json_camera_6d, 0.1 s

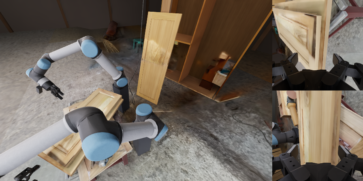R -619 53 905, 70 69 19, -58 40 71, 85. L -519 435 559, 6 -5 100, -24 97 6, 76. Camera 842, 0 -75 -66
{"right": {"position": [-0.619, 0.053, 0.905], "rotation": [-0.412, 0.605, -0.682, -0.581, 0.402, 0.708], "gripper": 0.085}, "left": {"position": [-0.519, 0.435, 0.559], "rotation": [0.969, 0.243, -0.044, -0.240, 0.969, 0.065], "gripper": 0.076}}

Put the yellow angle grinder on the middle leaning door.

{"right": {"position": [-0.621, 0.052, 0.908], "rotation": [-0.410, 0.607, -0.681, -0.584, 0.398, 0.707], "gripper": 0.085}, "left": {"position": [-0.519, 0.435, 0.559], "rotation": [0.969, 0.243, -0.045, -0.240, 0.969, 0.064], "gripper": 0.077}}
